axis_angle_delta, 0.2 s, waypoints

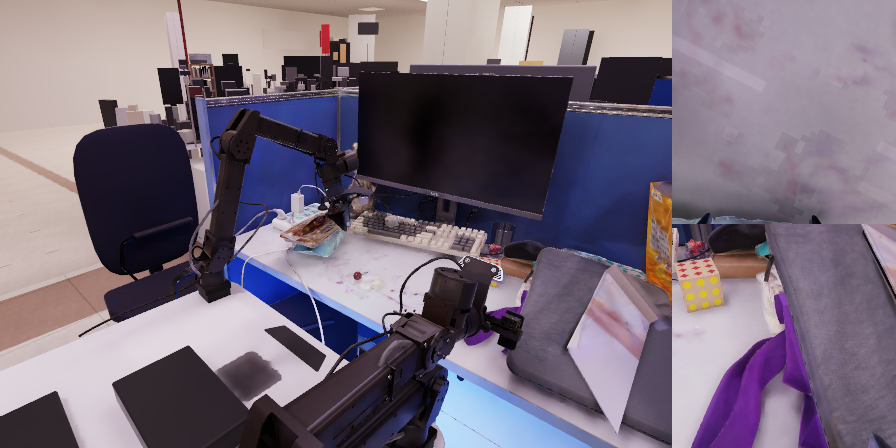R 244 -293 138, 96 3 -27, 3 -100 0, 88. L 383 205 108, 16 -29 -95, -87 -50 1, 38. Camera -362 -522 554, 64 66 -39, 72 -70 0

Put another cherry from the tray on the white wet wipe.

left position: 1.6 3.0 -0.1; rotation: -0.08 0.07 -0.99 6.8; gripper: 3.9
